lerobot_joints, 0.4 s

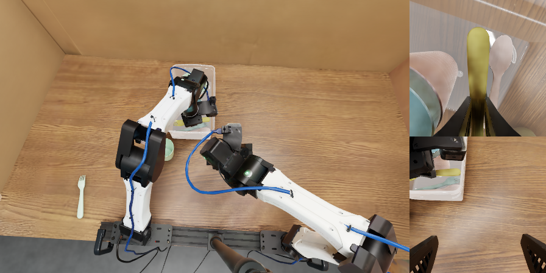R joints 54 85 65 -45 29 44, 273 -15 185, 64 5 -77, 8 -100 0, 89. L joints -18 123 99 -61 1 53, 416 109 76, 8 -5 -100, -95 -32 -6, 14. Camera 29 50 862, 38 1 -92, 6 -100 1
{"right_j1.pos": 53.7, "right_j2.pos": 84.8, "right_j3.pos": 65.2, "right_j4.pos": -44.9, "right_j5.pos": 28.8, "right_j6.pos": 43.8, "right_grip.pos": 95, "left_j1.pos": -18.4, "left_j2.pos": 123.5, "left_j3.pos": 99.3, "left_j4.pos": -60.5, "left_j5.pos": 1.0, "left_j6.pos": 52.5, "left_grip.pos": 15}

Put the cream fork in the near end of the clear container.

{"right_j1.pos": 53.7, "right_j2.pos": 84.8, "right_j3.pos": 65.2, "right_j4.pos": -44.9, "right_j5.pos": 28.8, "right_j6.pos": 43.8, "right_grip.pos": 96, "left_j1.pos": -18.2, "left_j2.pos": 124.6, "left_j3.pos": 96.8, "left_j4.pos": -59.1, "left_j5.pos": 1.7, "left_j6.pos": 52.2, "left_grip.pos": 0}
